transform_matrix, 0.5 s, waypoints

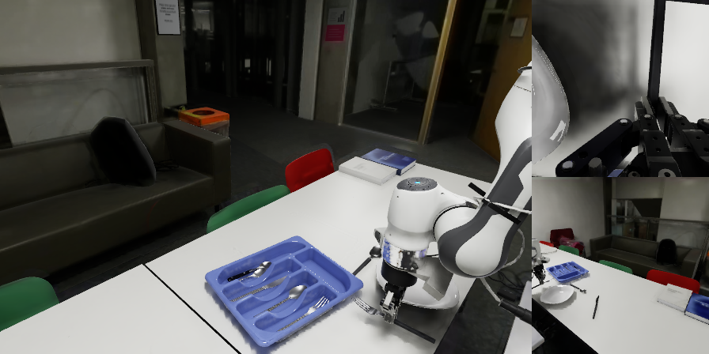R 376 145 60, -3 -1 -100, -7 100 -1, 10. Camera 205 782 668, 61 -68 -41, -73 -68 3
matrix: -0.997 -0.074 -0.026 0.376 -0.074 0.997 -0.008 0.145 0.026 -0.007 -1.000 0.060; gripper: 0.010

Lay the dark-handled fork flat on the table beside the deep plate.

matrix: -0.996 -0.087 0.002 0.378 -0.087 0.996 -0.001 0.141 -0.002 -0.001 -1.000 0.027; gripper: 0.000
